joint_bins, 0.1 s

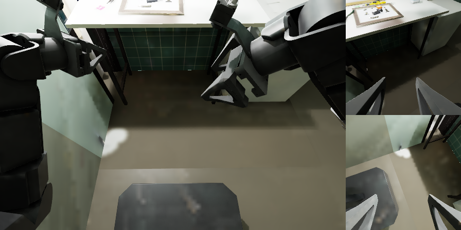R joints -45 34 42 -133 -68 -6 88, 427 -56 160, 22 59 -78, 94 -35 -1, 80. L joints 16 -25 2 123 43 -8 -77, 540 213 146, 77 -41 -50, -47 -88 -1, 45. Torso joints 140. Base. Camera 216 25 393, 49 0 -87, -1 -100 0

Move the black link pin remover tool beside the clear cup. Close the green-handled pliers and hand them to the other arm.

128 128 128 128 128 128 128 203 128 128 128 128 128 128 128 114 128 132 127 128
